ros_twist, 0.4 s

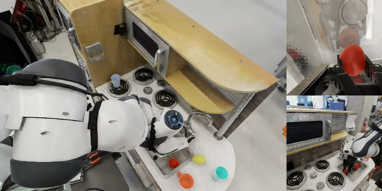R 587 -92 31, 4 27 -96, -99 14 0, 38. Camera 329 -398 912, 30 51 -81, 86 -51 0

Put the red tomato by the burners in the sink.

twist: {linear: {x: -0.015, y: 0.003, z: -0.015}, angular: {x: 0.00, y: 0.00, z: 0.00}}
gripper: {position: 0.000}
